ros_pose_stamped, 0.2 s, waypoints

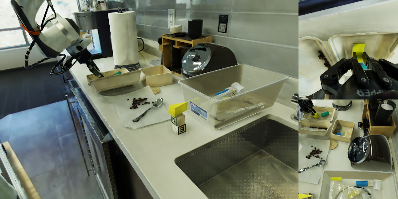R 578 434 32, 43 -23 -88, 47 88 0, 23. Camera 79 -440 377, 61 65 -45, 70 -71 -6
pose: {position: {x: 0.5780, y: 0.4338, z: 0.0319}, orientation: {x: 0.233, y: 0.940, z: -0.060, w: 0.242}}
gripper: {position: 0.0232}

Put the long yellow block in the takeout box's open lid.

pose: {position: {x: 0.5821, y: 0.4415, z: 0.0338}, orientation: {x: 0.223, y: 0.940, z: -0.051, w: 0.254}}
gripper: {position: 0.0004}
